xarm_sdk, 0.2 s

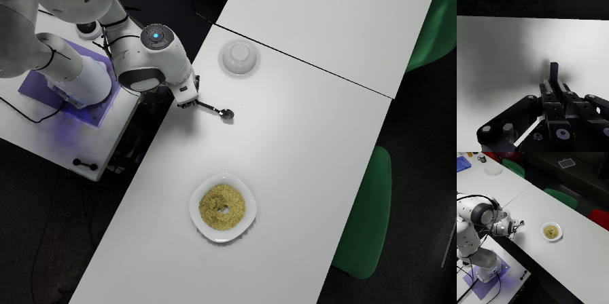R 353 104 29, 11 0 -99, -1 100 -1, 10. Camera 592 -126 829, -6 13 -99, 91 41 0
arm.set_servo_cartesian([352.6, 103.5, 29.4, -179.7, 6.3, -179.5])
arm.set_gripper_position(96)

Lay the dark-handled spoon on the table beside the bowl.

arm.set_servo_cartesian([356.8, 105.7, 20.6, -180.2, 7.1, -180.1])
arm.set_gripper_position(0)
